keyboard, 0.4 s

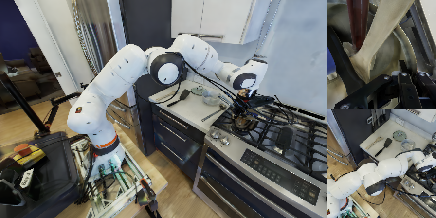R 448 505 608, 4 100 5, -95 5 -30, 5. Camera 634, -1 58 81, 100 2 0

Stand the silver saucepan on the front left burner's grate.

> x5
